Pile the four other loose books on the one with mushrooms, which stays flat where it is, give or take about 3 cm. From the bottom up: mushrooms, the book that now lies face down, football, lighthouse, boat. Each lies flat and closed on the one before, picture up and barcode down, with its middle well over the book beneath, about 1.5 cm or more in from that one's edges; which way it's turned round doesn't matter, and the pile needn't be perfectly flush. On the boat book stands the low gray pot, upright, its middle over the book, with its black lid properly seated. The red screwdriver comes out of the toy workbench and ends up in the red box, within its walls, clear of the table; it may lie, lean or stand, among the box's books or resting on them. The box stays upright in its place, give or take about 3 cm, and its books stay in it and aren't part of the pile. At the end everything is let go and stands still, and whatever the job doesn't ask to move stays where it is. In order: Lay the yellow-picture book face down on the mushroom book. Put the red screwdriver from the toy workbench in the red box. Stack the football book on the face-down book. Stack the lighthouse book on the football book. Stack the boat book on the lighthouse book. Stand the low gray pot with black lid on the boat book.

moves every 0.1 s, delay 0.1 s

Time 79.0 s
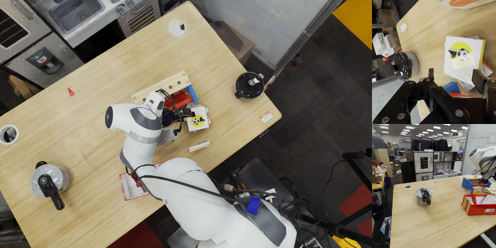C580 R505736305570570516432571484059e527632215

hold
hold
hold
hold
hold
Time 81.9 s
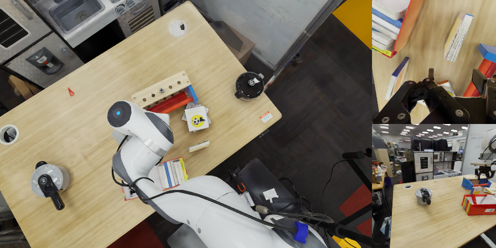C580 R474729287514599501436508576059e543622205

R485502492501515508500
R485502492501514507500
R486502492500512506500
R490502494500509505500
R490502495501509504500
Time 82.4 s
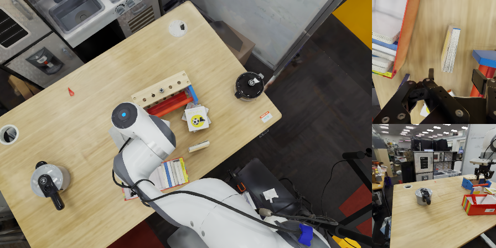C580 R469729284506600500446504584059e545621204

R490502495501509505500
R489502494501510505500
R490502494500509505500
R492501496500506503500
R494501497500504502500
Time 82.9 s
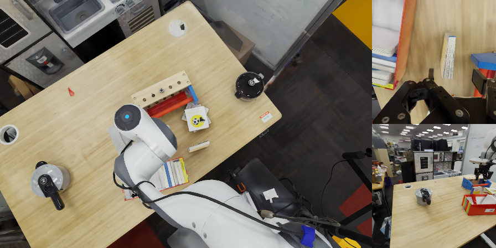C580 R467729283501600499454501589059e546621204

R495501499501503501500
R496502499501503501500
R496502499
R496502499
R497501499
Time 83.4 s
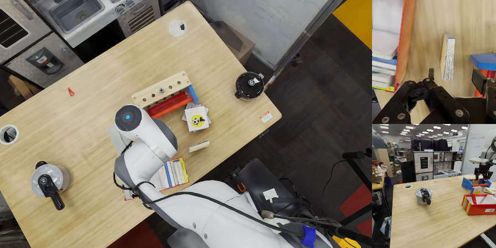C580 R467729283501600500455501589059e546621203

R498501499
hold
hold
hold
hold
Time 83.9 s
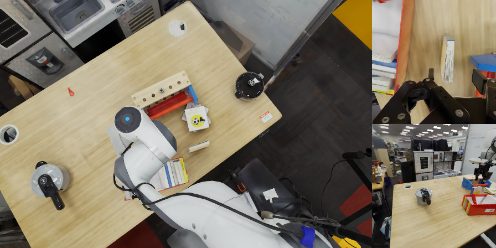C580 R466729282500600500456500590059e546621203

R500513500500499500480
R499526499500498500480
R499536499500498500483
R499542500499497500492
R498541502
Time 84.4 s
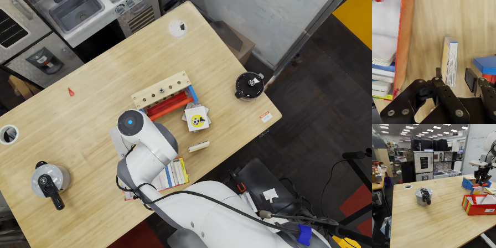C580 R466736281500600501456499590039e544622204

R498539504
R498527505
R498516505
R498508505500498499462
R498504504500498500462
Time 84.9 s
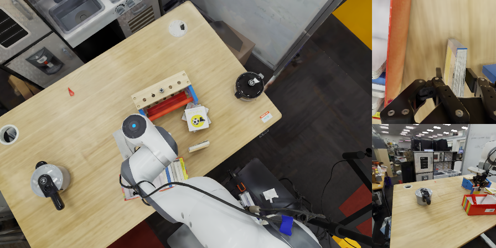C580 R466746281500600500456500590035e540623206

R498503504500498500465
R499502504499498500475
R499502504499499499484
R499502503500500499488
R500491502500500499488
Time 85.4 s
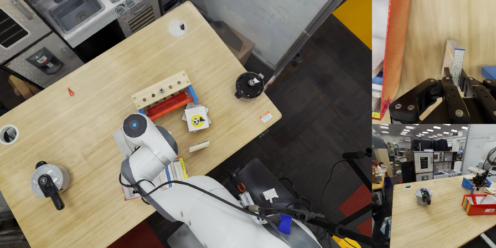C580 R466746282499600500454500589013e540623206

R500480501500500499488
R501465500
R502453499
R504448498
R507448497
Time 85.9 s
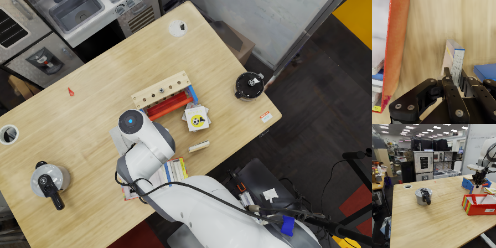C580 R464738283499600499454500589013e541623206

R509461496
R509475496
R509487496
R508493496500502497490
R508494496500502497490
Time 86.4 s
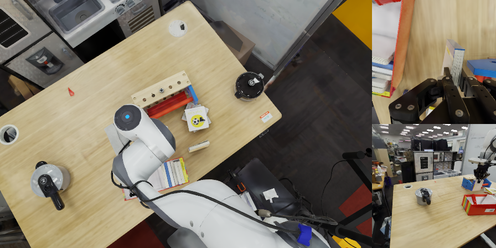C580 R464729283498600499453500588013e545621204

R508494497501502498490
R506494498
R504494498
R503496497
R502498497
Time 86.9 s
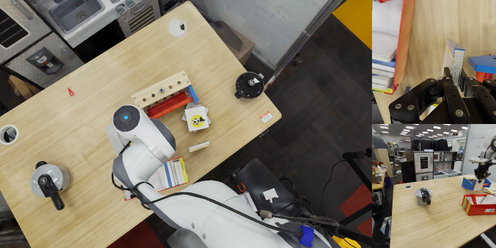C580 R465728283500600500454500589013e545621203

R502501498
R502502498
R501503499
hold
hold
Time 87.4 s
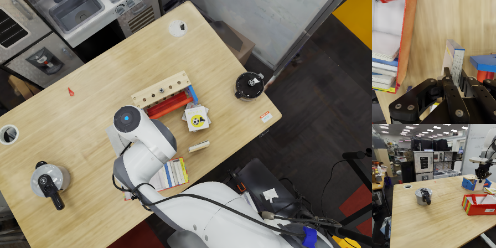C580 R466728282500600500455501589013e546621203

hold
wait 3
R505495504500495503490
R511491507499490505490
R521485511499483509490
R527481513498479512490
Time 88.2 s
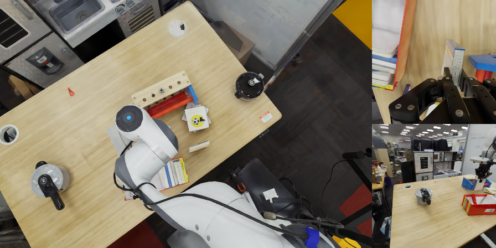C580 R468726284498600500448499586013e549620202

R531478513497476514490
R533478512497475515490
R532480512498475516490
R531483511499474516490
R531487511500474516490
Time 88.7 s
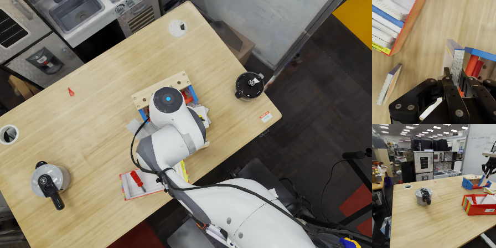C580 R481719291482598496427489567013e558618200

R531489511501474516490
R532492512501475516490
R532493513502475517490
R533495513502475517490
R533496514503475517490
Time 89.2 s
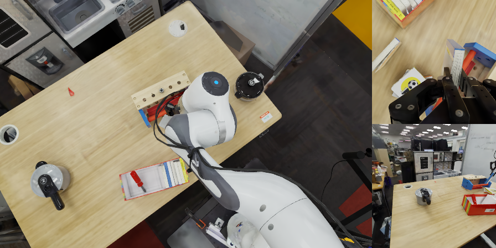C580 R494716297466594491414473542013e564618199

R532498514504475517490
R530500515504475517490
R528503516505475517490
R527507519506476517490
R524511521507476517490
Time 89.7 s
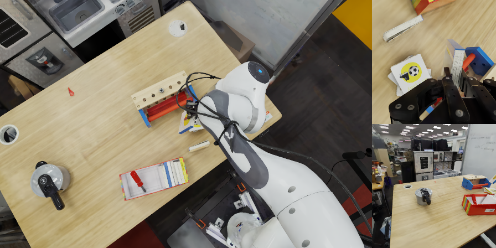C580 R508717300451586484413452514013e566619202

R522515523508477517490
R519522524509477517490
R517527524510478517490
R513532524509480515490
R510535524509482514490
